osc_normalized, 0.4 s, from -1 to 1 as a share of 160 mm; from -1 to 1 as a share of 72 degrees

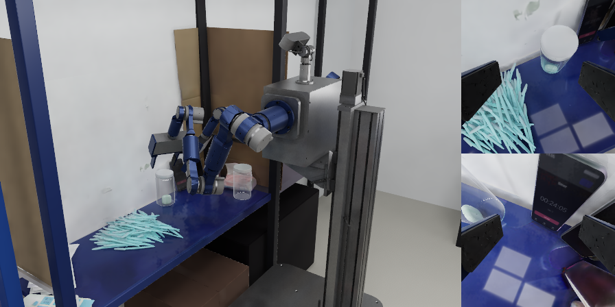R 592 -10 136, 47 19 -86, 37 -93 0, 86. L 530 212 232, 52 -18 -84, -40 -91 -6, 86. Camera -718 1445 906, 55 -76 -34, -81 -59 0

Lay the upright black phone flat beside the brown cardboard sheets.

[0.000, 0.001, 0.026, 0.002, 0.014, 0.000, -1.00, 0.000, 0.000, 0.000, 0.000, 0.000, 0.000, -1.00]
